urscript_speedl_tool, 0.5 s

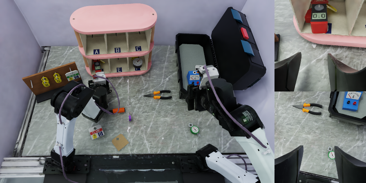R 238 677 390, -18 58 79, 98 0 22, 54. L -193 913 617, -22 12 97, 98 5 22, 45. Camera 961, 2 85 52, 100 -2 0

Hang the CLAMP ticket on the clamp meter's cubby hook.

speedl(in_tool([0.000, 0.000, 0.000, 0.00, 0.00, 0.00]), a=5) # right
rq_move(96) # right
speedl(in_tool([-0.002, 0.000, -0.004, -0.01, -0.01, 0.00]), a=5) # left
rq_move(123) # left
